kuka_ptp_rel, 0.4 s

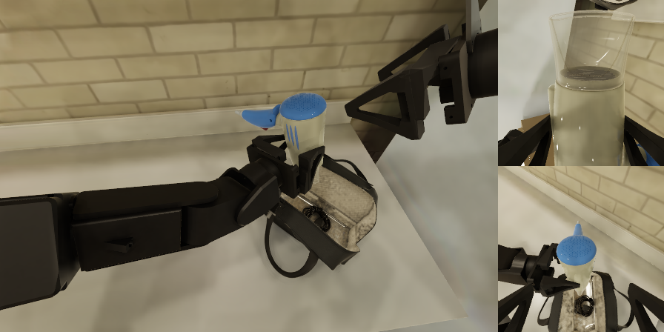R joints -133 53 92 -75 -120 14 75, 582 -260 410, 56 58 -60, 72 -69 0, 99. L joints 125 -1 -115 88 -30 -16 -25, 621 -205 273, 65 -76 0, 74 63 -26, 68. Torso joints 140. Base. Camera 340 -90 569, 63 -3 -78, -5 -100 0

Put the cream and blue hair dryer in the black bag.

R: GRIP(99.7)
L: PTP_REL {A1 -0.55, A2 0.00, A3 0.51, A4 -0.48, A5 -0.07, A6 0.11, A7 0.10}
L: GRIP(26.7)
